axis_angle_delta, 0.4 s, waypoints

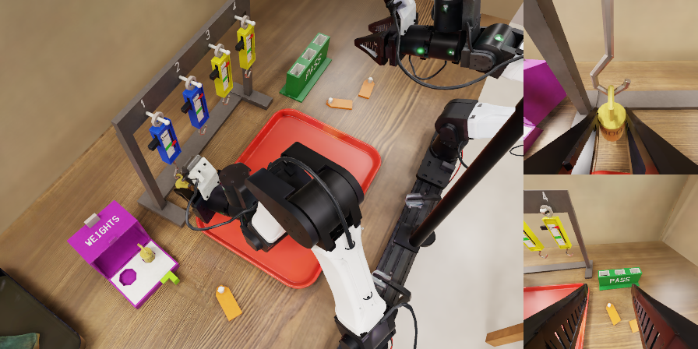R 263 -278 245, 93 -11 -35, -12 -99 1, 57. L 465 153 62, 96 3 -29, 3 -100 -1, 32. Camera 110 415 794, 26 -44 -86, -86 -51 0

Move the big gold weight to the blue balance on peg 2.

right position: 0.0 0.0 0.0; rotation: 0.59 -0.78 0.21 0.1; gripper: 5.8
left position: 0.0 -1.8 6.6; rotation: -0.33 -0.89 -0.33 3.7; gripper: 2.9
